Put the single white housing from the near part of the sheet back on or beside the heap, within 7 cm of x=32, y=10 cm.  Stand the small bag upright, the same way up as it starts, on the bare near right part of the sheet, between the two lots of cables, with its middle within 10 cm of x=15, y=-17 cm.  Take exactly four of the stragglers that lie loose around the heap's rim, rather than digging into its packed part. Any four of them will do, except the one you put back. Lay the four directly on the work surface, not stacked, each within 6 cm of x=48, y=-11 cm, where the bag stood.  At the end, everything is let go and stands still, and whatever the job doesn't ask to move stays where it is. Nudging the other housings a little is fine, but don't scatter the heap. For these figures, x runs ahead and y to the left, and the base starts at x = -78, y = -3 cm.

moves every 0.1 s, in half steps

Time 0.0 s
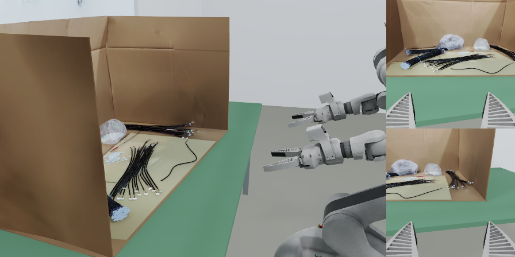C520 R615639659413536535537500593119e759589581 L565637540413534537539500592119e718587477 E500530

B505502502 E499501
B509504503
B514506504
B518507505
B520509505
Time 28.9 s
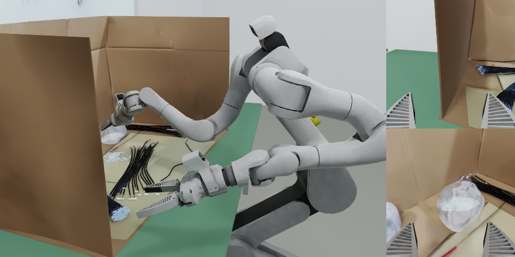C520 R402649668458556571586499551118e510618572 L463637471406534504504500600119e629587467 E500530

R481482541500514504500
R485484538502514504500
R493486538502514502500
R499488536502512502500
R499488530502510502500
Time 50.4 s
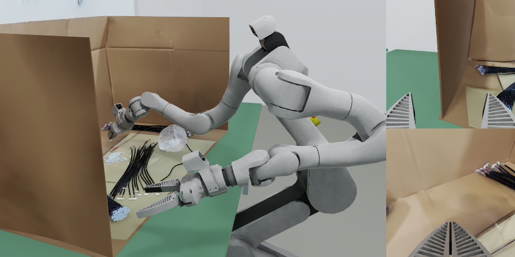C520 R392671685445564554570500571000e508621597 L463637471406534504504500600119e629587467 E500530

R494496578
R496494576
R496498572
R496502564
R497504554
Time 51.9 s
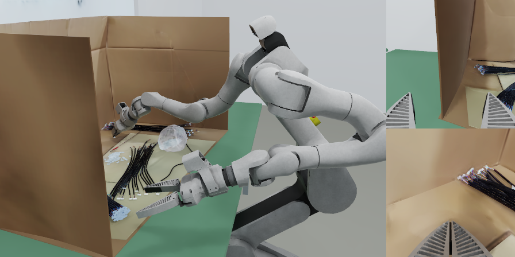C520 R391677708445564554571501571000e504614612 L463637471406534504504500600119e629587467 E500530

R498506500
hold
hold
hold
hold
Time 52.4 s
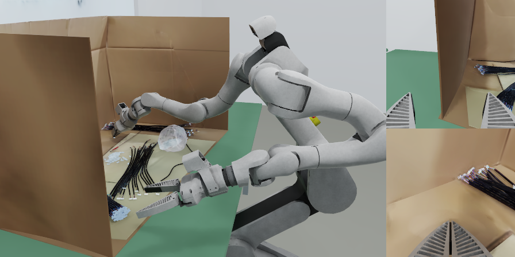C520 R391677708445564554571501571000e504614612 L463637471406534504504500600119e629587467 E500530

hold
hold
hold
R500492500498500500528
R500484500498500500528
R500470490500498502518
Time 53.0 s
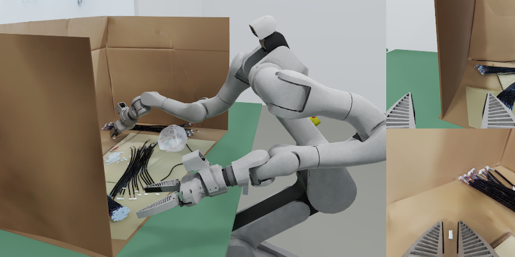C520 R390675707445564554570500572025e504614611 L463637471406534504504500600119e629587467 E500530

R500462482500494502500
R507474458498494500500
R506482436498494500500
R507492446
R506502444498496500500
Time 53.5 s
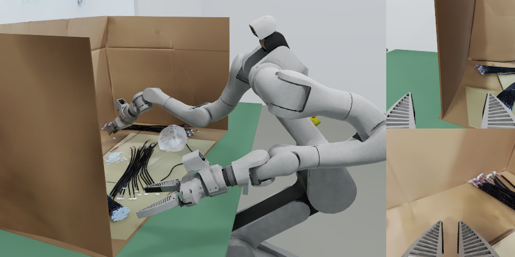C520 R391669697442563551566500575026e508619607 L463637471406534504504500600119e629587467 E500530

R506504434498494500500
R506506428498494500500
R506504424500494500500
R506504420500494500500
R506506426498494498500
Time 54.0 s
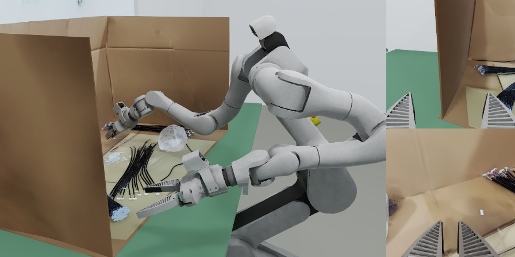C520 R392669680439563549562500578026e514624599 L463637471406534504504500600119e629587467 E500530

R506506426498494498500
R506504424498494500500
R506504426
R506504426498494500500
R506504422500494500500e525512471
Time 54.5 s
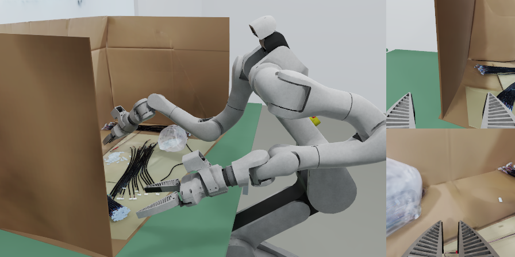C520 R393669662437563545558500581026e519627590 L463637471406534504504500600119e629587467 E500530

R508504430500496498500
R508504432498494500500
R506502432498494500500
R508506438
R505504456500498500500
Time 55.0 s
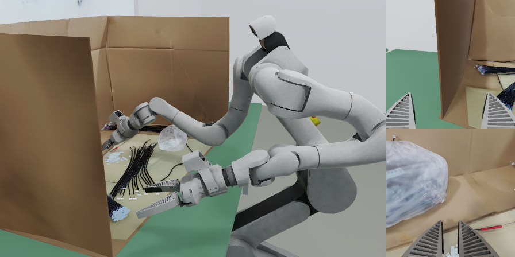C520 R394669646435563542555501584026e523629583 L463637471406534504504500600119e629587467 E500530

R505506466500496500500
R505506474
R503506476500496500500
R503504480
R504502484
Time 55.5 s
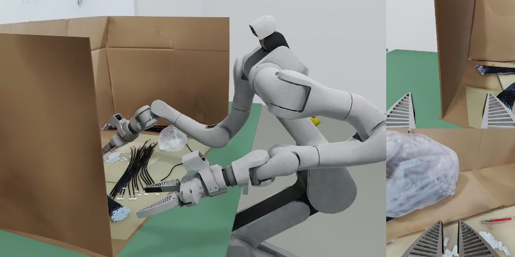C520 R394671640434563540552500585026e526630581 L463637471406534504504500600119e629587467 E500530

R502500490e506504508
R502504496e506504512
R502508502
R502512498
R502512494
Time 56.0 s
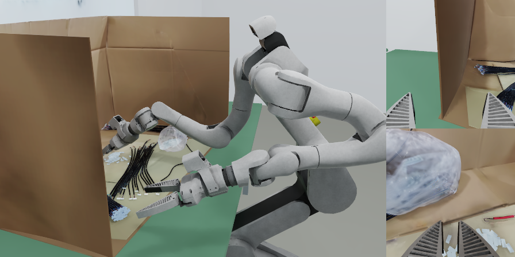C520 R394672638434563541552500585026e528631582 L463637471406534504504500600119e629587467 E500530

R502512494
R502508496
R502504498
hold
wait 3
R500506500500500500492
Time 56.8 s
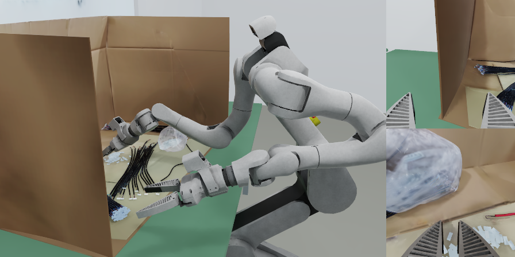C520 R395674637434563540552500585024e528631582 L463637471406534504504500600119e629587467 E500530

R500510500500500498492
R500512500500500498495
R500510502
R498504502
R498504502
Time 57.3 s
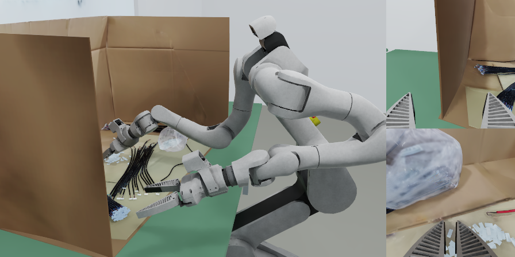C520 R395677637435564540553500585018e529631582 L463637471406534504504500600119e629587467 E500530

R498508502
R500504502
hold
hold
hold
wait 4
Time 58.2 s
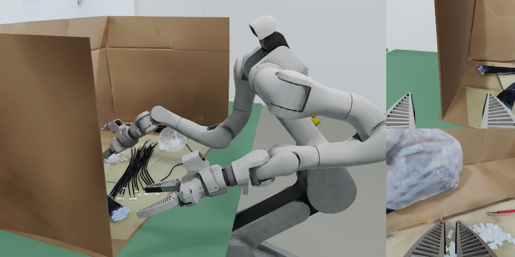C520 R394677637434564540553500585018e529631582 L463637471406534504504500600119e629587467 E500530

R502502502500498500482
R502502502500498500482
hold
hold
R500492500
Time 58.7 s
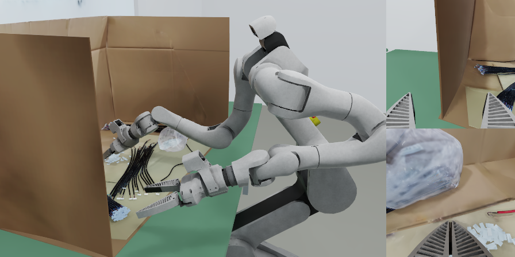C520 R395677637434564540552500586001e529631583 L463637471406534504504500600119e629587467 E500530

R500482500
R500466502
R496452502
R496464504
R496482502
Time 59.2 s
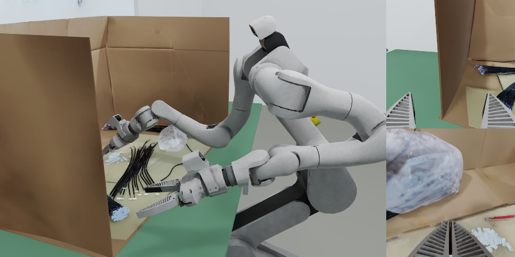C520 R395671637434564540551500586001e527631582 L463637471406534504504500600119e629587467 E500530

R498492504
R498494504
R498494504
R498496504
R498496502
hold
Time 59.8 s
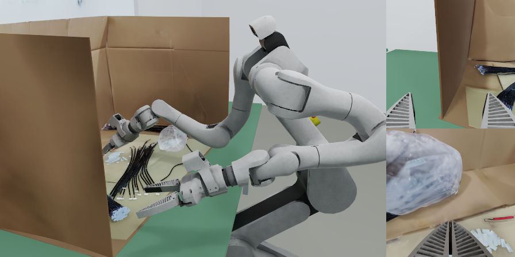C520 R395671637434564540552500586001e527630583 L463637471406534504504500600119e629587467 E500530

hold
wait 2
R497500526
R493500552
R492500568
R492500570
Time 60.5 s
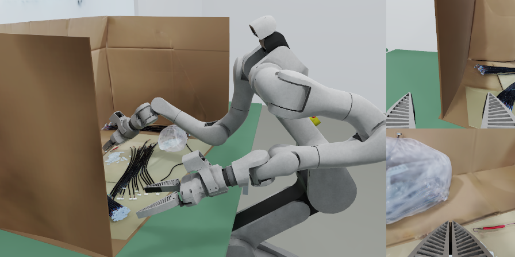C520 R393670647434563540552501585001e525630588 L463637471406534504504500600119e629587467 E500530

R492500572
R492502572
R490500574
R490498576
R490496576
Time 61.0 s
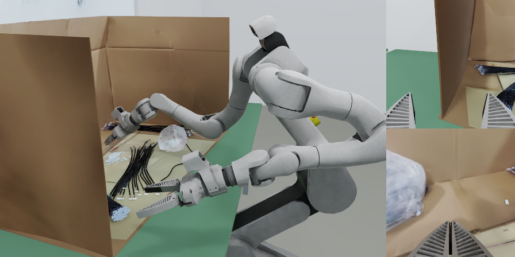C520 R391670665434564540552500586001e521628601 L463637471406534504504500600119e629587467 E500530

R490498576
R490498576
R490498576e488478558
R490496576e488474558
R492496578
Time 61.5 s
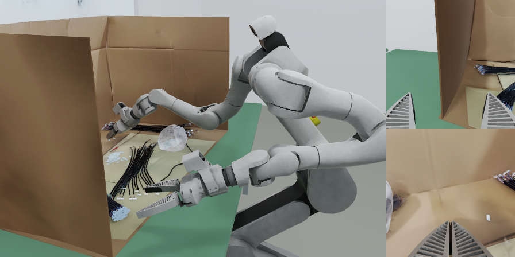C520 R389670684434564540552501585001e517623613 L463637471406534504504500600119e629587467 E500530

R490502568
R492506558
R495506550
R495504538
R497512526
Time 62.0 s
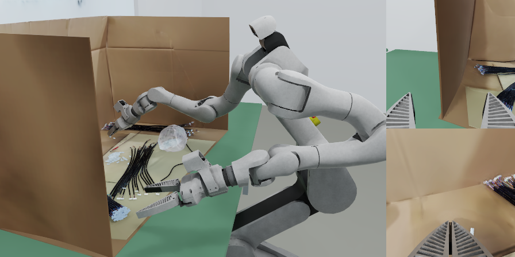C520 R388671697434564540552501585001e515618620 L463637471406534504504500600119e629587467 E500530

R496516518
R498518514
R498514510
R500512508
R500512504
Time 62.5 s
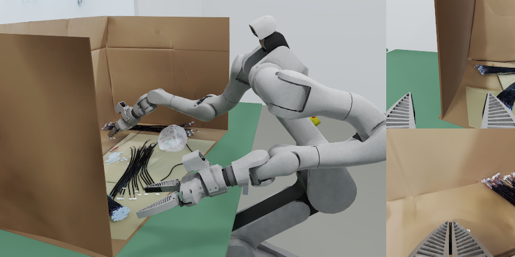C520 R387675700434564540552501585001e514617621 L463637471406534504504500600119e629587467 E500530

R500514500
R498514498
R500516498
R500510496
R500508496
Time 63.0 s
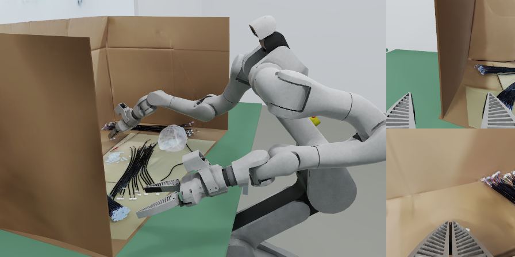C520 R387676700434563540552501585001e514617621 L463637471406534504504500600119e629587467 E500530

R500506496
R500506496
R500506496
R500506496
R500504498
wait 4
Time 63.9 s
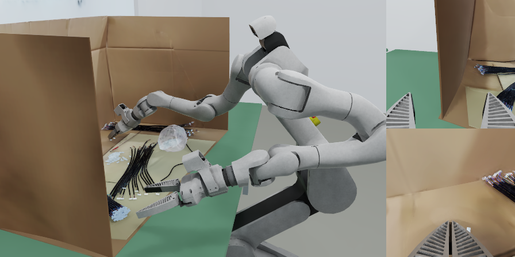C520 R387677700434564540552500585001e514617621 L463637471406534504504500600119e629587467 E500530

R500492500500500500527
R500482500500500500527
R506470492500500500519
R510462488500498500500
R523472465
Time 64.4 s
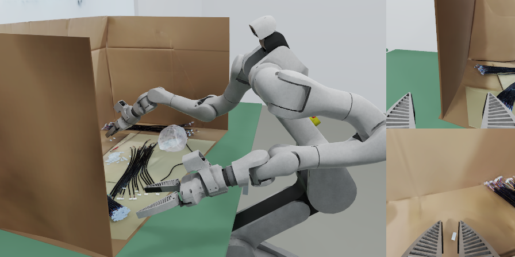C520 R388671697433563539550500586026e515618621 L463637471406534504504500600119e629587467 E500530

R535482449
R529494451498498498500
R529502449
R535500445498498500500
R536504437
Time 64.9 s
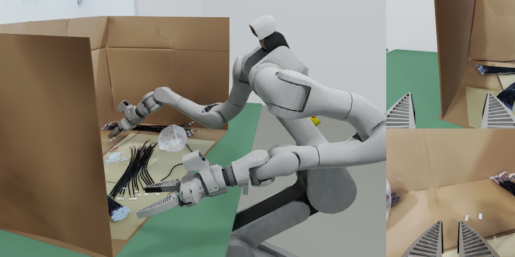C520 R395669683433564538549500587026e523625615 L463637471406534504504500600119e629587467 E500530

R540506439
R540504435500498500500
R538506437e543524477
R538506439498498498500
R538506437
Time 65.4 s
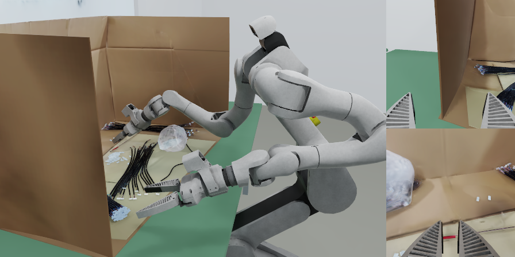C520 R403669668432564537548500588026e533631608 L463637471406534504504500600119e629587467 E500530

R536504433500496500500
R536504431
R538506431
R536506433498498498500e539512479
R536506433498496498500e544510485
